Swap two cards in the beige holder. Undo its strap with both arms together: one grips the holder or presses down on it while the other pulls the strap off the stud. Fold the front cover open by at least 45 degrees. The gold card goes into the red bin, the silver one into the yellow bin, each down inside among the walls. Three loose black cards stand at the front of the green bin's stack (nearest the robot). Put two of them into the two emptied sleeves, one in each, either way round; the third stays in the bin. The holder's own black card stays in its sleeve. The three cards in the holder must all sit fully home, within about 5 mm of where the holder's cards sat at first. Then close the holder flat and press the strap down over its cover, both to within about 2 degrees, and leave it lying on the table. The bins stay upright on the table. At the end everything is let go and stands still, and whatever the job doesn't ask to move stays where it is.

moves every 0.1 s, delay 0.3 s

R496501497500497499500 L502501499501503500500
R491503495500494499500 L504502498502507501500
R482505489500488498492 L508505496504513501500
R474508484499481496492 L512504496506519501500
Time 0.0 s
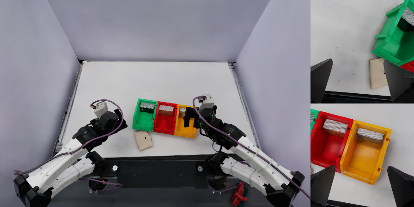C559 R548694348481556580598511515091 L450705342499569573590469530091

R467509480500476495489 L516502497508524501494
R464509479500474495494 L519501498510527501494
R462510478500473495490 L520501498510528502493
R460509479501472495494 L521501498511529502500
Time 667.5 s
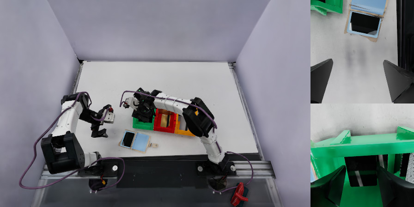C559 R484732364463592508521499598054 L442708335568573497496500400090

R499467497
R499466494
R499466491
R499467487
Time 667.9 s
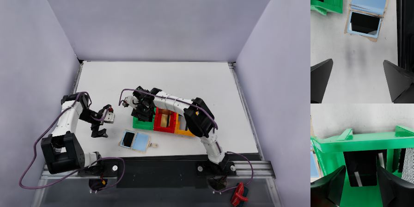C559 R483727364463592509520499598054 L442708335568573497496500400090

R498467485
R498471484499503500500
R499474485499506500500
R500480485499513500500
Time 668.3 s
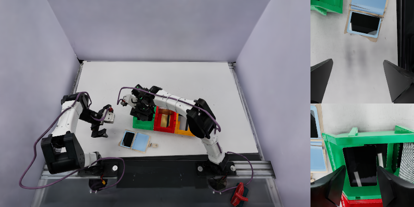C559 R482721361462592508518499598054 L442708335568573497496500400090

R502484485500519500500
R503488482501525499500
R503494480501529499500
R501497481501532499500
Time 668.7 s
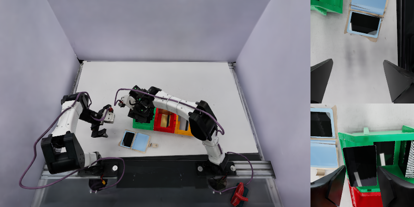C559 R480716355462592508523501597054 L442708335568573497496500400090

R500499483502534500500
R500498486503535501500
R500497486504535501500
R499497487504535501500
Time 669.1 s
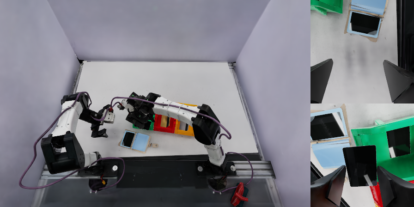C559 R480717346467593514544502590054 L442708335568573497496500400090

R498498488504535501500
R500500492504535501500
R502502496504534500500
R505504499504534499500
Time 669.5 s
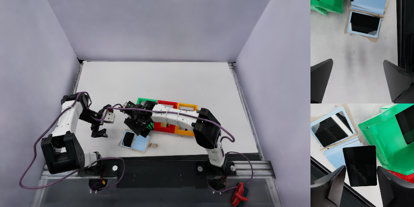C559 R479718338472593523566501575054 L442708335568573497496500400090

R507506500503535498500
R507508500503535497500
R506510500503535496500
R504512501503535495500
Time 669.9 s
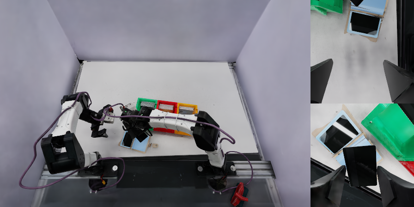C559 R477718334477592531584503554054 L442708335568573497496500400090

R504514501503535495500
R505515501503535494500
R507514501503533494500
R508511504504526494500
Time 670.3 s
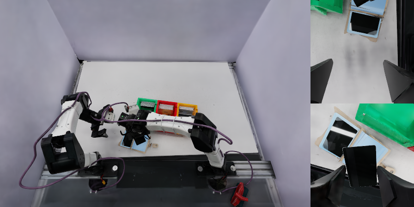C559 R476719332486593535596503529054 L442708335568573497496500400090

R509510504504524494500
R510509504504523494500
R508509504505523494500
R508511503505523493500
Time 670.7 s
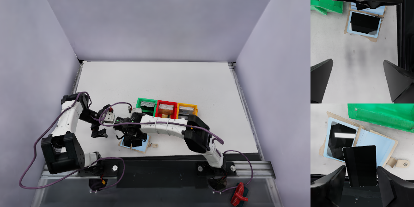C559 R475722330495593536600503505054 L442708335568573497496500400090

R509512503504523493500
R510510505504518493500
R511508507505512493500
R510508507505507493500
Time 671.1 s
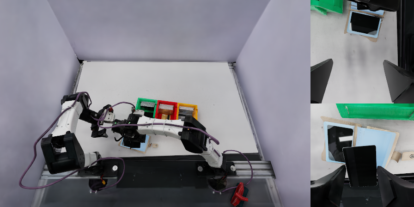C559 R474723328502593536599504486054 L442708335568573497496500400090

R509509507505505493500
R509509507505504493500
R509508507505503492500
R508508507504502493500
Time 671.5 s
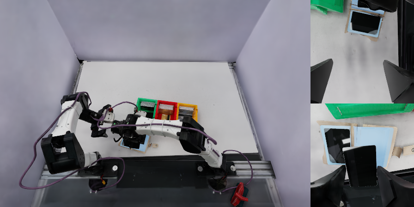C559 R474723328504593535598504478054 L441708336568574498496501400090

R505507505503501495500 L502499498
R501506503 L504498497
R499504502 L504498496
R498498501 L504498497
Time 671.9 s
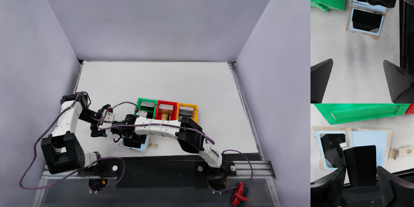C559 R477724329510592538597499476054 L440708336567575499496502400090

R497492502500500503500 L502499499
R497490502500500503500
R498491501500500503500
R498491501
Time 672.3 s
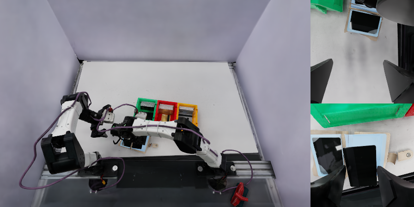C559 R477728330514591539597495476054 L441708335568574497496500400090

R499493501
R499493501
R499493501
R500494501
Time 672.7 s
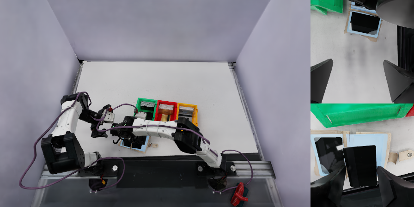C559 R477728330513591539597496476054 L442708335568573497496500400090

R500497500
hold
R501502499
R501503500
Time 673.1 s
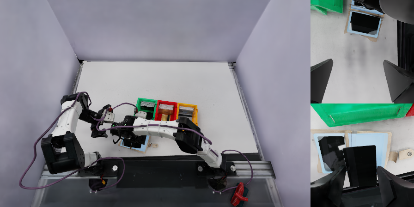C559 R476725330511591539597498476054 L442708335568573497496500400090

R501502499
R501502499
R500505500499501500500
R500509502500503500500
R499512503500505500500
R499515504500506500500
R500518505499507500500
R500520506499507499500
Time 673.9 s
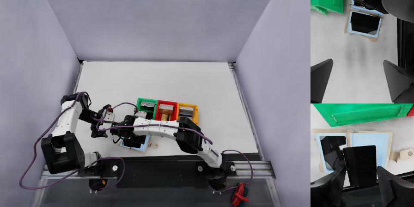C559 R476725330510591540597500475054 L442708335568573497496500400090

R502522505499506498500
R502523505499505498500
R502524504499505497500
R503524503499504497500
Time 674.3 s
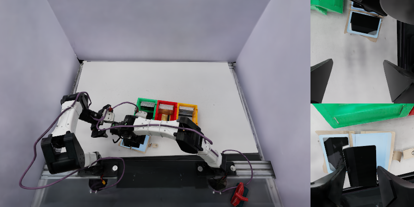C559 R475725331510591540596502472054 L442707335568573497497500400090

R504525503498503496500
R505525502498503496500
R506526501498502495500
R507525500498502495500
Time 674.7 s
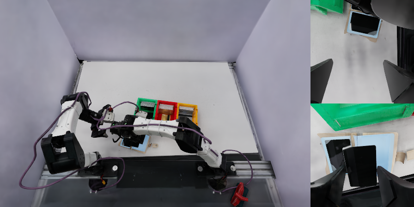C559 R474726332509591540595504469054 L442707335568573498497500400090

R507524499498502495500
R508524499498502495500
R507522499498502495500
R507522499498502495500
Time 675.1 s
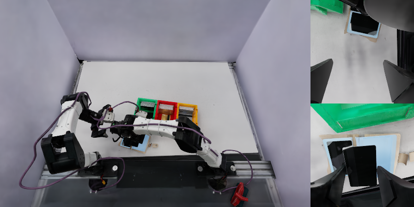C559 R474727332509591540595505469054 L442707335568573498497500400090

R506519499498501495500
R505513499499501497500
R502505499
R500499500
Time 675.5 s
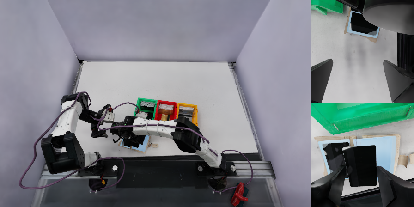C559 R475731332512591539595501468054 L442707335568573498497500400090

R499497500
R499497500
R499497500
R499497500
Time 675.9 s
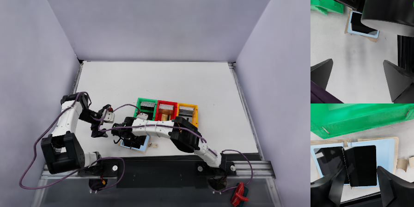C559 R475734332513591539594500467053 L441708335568573498496500400090

R499497500
R499497500
R499497500
R499497500
R499497500
R499497500
R499497500
R499497500
R500497500
R499497500
R499497500
R500497500
R500498500
hold
R499499500
hold
hold
hold
hold
hold
R499500500
hold
R499501501
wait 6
R499502500
R499502500
R500503500
R501503500
R501503500
R502503500
R502503500
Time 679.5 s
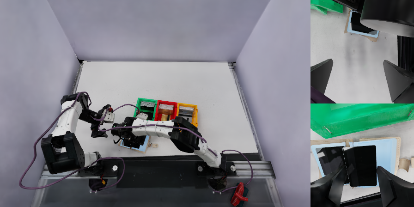C559 R475734332513591539594501467053 L442708335568573498496500400090

R502502500
R502502500
R502502499
R502502500
R502502499
R502502500
R502502500
R502502499
R502502499
R502502499
R502502499
R502502499
hold
hold
hold
hold
hold
R500501500
hold
R499502500
R499502500
R499502500
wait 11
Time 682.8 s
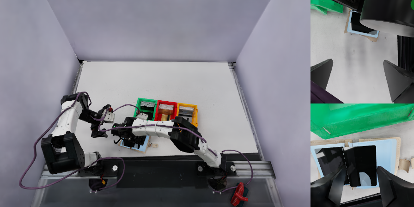C559 R475734332513591539594500467053 L441708335568573498496500400090

R499500501500500500514
R499500501500500500508
R499500500500500500505
hold
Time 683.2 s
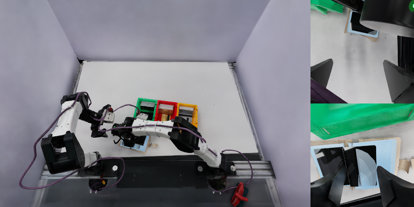C559 R475734332513591539594500467056 L441708335568573498496500400090

hold
hold
hold
hold
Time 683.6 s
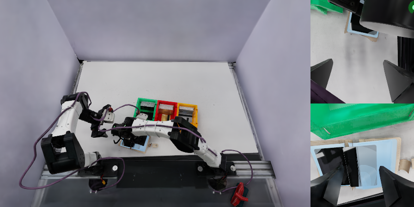C559 R475734332513591539594500467062 L441708335568573498496500400090

hold
R500498500
R500496501
R500495501
R500493500
R502492500
R503491499
R505488499
R505483499
R505480499
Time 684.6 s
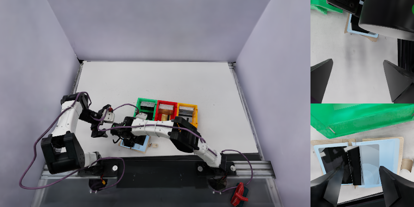C559 R474733332512591539594501467062 L441708335568573498496500400090

R505482499
R506486498
R506489498
R505490499
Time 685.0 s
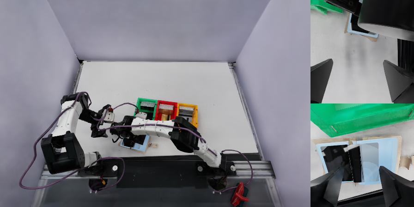C559 R474731332513591539594501467062 L441708335568573498496500400090

R505490499
R504490499
R503490499
R502491499
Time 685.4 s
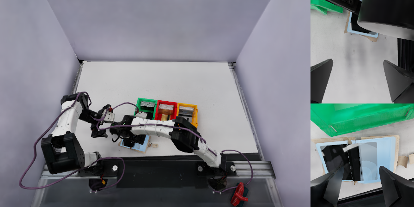C559 R475730332514591538594500467062 L441708335568573498496500400090

R501491500
R500491500
R499493500
R500497500
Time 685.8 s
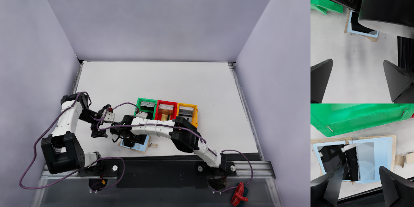C559 R475730332515591538594498467062 L441708335568573498496500400090

hold
R500503500
R500503500
R500503500
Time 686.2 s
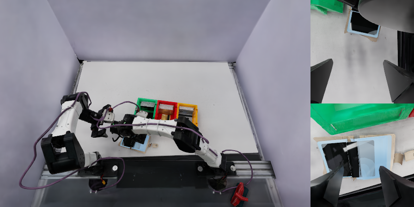C559 R475727332513591539594500467062 L441708335568573498496500400090

R500503500
R500503500
R500503500
R500503500
R500503500
R500503500
R500503500
R500503500
R500502500
R506501498
R512499497
R518497495
R518488495
R510481498503497506500
R504481500504494508500
R499485501507487509500
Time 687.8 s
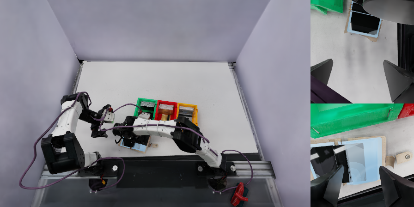C559 R482731330519591537594494467062 L441708335568573498496500400090

R498490502510481509500
R496490503513477509500
R492487505515475510500
R487485505517473512495
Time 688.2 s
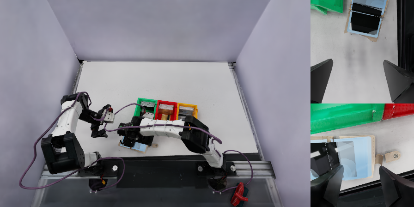C559 R486728329512591539596499474062 L441708335568573498496500400090

R486485506518473512495
R487485506518473512495
R485484507518473512500
R484483506518473512500 L505503499500501500500
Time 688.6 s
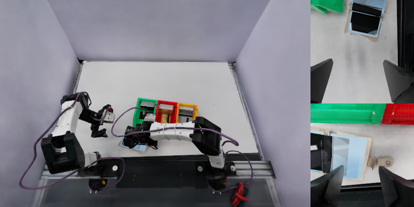C559 R489728328499588547600504493059 L441708335568573498496500400090

R484482506518473512500 L509506498500503499500
R483482505518473513500 L518512496499506497500
R483481504518473513500 L524516497500507496500
R483481503518473514500 L530520498500508494500
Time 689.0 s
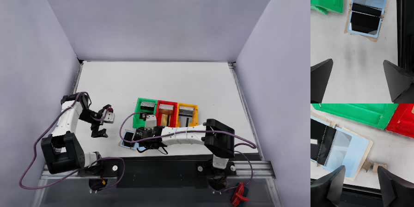C559 R491727328479582553597511522056 L442708335568573496495499400090

R481480501517472514495 L534522499501508493500
R481479500516472514495 L535521502502508492500
R480478500515471515495 L535520503502507491500
R480478501515472515500 L529516506502504491500
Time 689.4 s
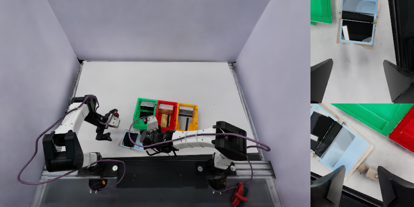C559 R492727328464575556590511542055 L448714332568572487485497401090

R481478500515472515500 L525514506502502491500
R481477501515472516500 L520511507502499490500
R481477500516471516500 L518510506502499490500
R481476500516471517500 L517510505501498490500
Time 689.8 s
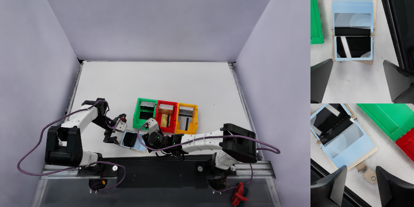C559 R492727326446567551575511565050 L457721330570569479475496403090

R481475499516471517500 L517509504501498489500
R481474498516471517495 L517509504500499489500
R481473498516470517495 L517509504500499489500
R481474497515473517495 L517509505501499489500
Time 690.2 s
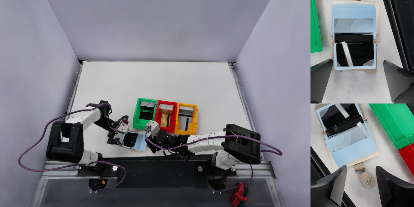C559 R493728326429558540554508584050 L461727329574564479474497403090

R482476496514477516500 L517509504501499489500
R480485496511483513500 L514504505502498491500
R479494497508488511500 L511499506502498493500
R479501501506493509500 L508495506502499494500
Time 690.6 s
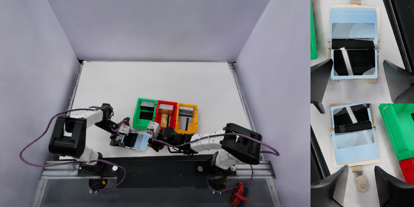C559 R492726326418549529535504594044 L464732328578558477474497403090

R479502502505495508500 L507494505502499495500
R480496503505496509500 L506494504501499495500
R480492503505497510500 L506495504501499496500
R480488504505497510500 L505495503501499496500
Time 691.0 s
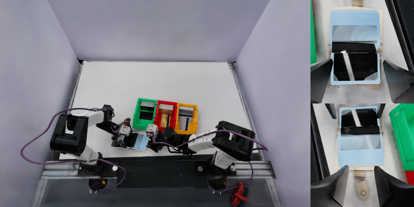C559 R490730326415547524528502596044 L465733329580557478475498403090

R481487504505497510500 L504497502
R482487504505497510500 L502498501
R482487504505497510500
R483488504504497509500
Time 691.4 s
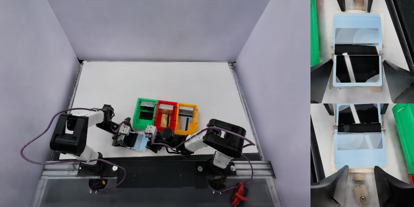C559 R488734326415548524528502596044 L466732330582554479476500403090

R484491503504497508500
R486491502504498507500
R487491501503498506500
R489491502503498505500
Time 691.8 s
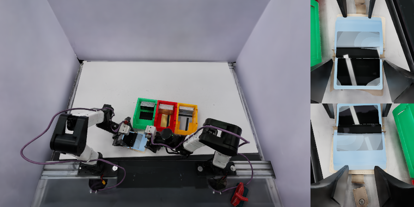C559 R487734327414545524527501596044 L467731330582553480476500403090

R489491501503498505500
R489491501503498505500
R489491502503498505500
R490491501502498505500
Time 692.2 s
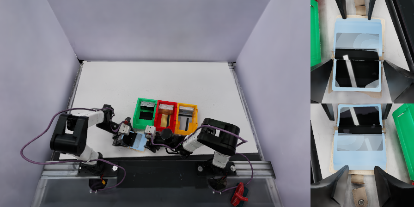C559 R486734327413544524527501596044 L467732330582553480476500403090

R492491500502498504500
R494492500502498504500
R495492499501499503500
R496493499501499503500
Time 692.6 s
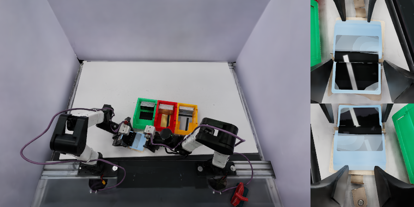C559 R485734327413542524527500596044 L467731330582553480476500403090

R498496499
R499498499
hold
hold
